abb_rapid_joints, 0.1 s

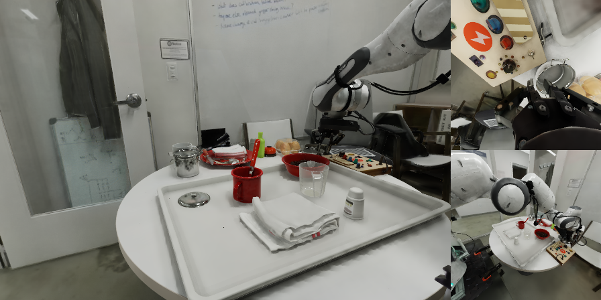R joints -23 69 -2 -56 6 141 14, 771 -344 43, 26 -9 -96, 64 76 10, 29. Camera 127 481 319, 85 -45 -26, -47 -88 -3
MoveAbsJ [-23.0,68.7,-2.3,-56.4,5.5,141.0,14.2], vmax, fine, tool0;
g_MoveTo 28.9;

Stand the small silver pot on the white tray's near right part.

MoveAbsJ [-22.8,69.9,-2.6,-55.6,5.0,141.0,13.6], vmax, fine, tool0;
g_MoveTo 29.4;
